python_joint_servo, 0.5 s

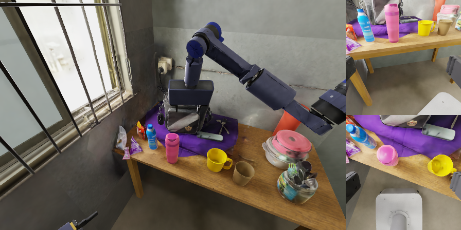R joints -2 93 31 -64 53 105 56, 557 -55 434, 38 -1 -93, -1 -100 0, 82. L joints 134 72 -62 -120 33 -5 -24, 220 238 191, 79 -58 -21, -60 -80 0, 82. Base. Head 0 37. Camera 43 1 786, 80 1 -60, 2 -100 1
right.servo_j([-0.033, 1.626, 0.535, -1.118, 0.926, 1.839, 0.977])
right.gripper.move(0.082)
left.servo_j([2.339, 1.257, -1.080, -2.088, 0.568, -0.082, -0.419])
left.gripper.move(0.082)
base.move(0.000, 0.000, 0.000)
head.move(-0.001, 0.653)

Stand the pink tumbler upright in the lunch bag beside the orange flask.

base.move(0.024, -0.003, 0.005)
